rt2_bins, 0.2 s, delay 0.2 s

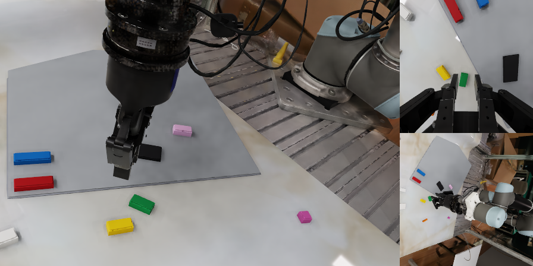R 586 24 71, 0 1 -100, -78 -62 0, 29. Camera 833 290 427, -65 -45 -61, -70 67 25

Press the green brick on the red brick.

0 126 131 128 128 128 124 172
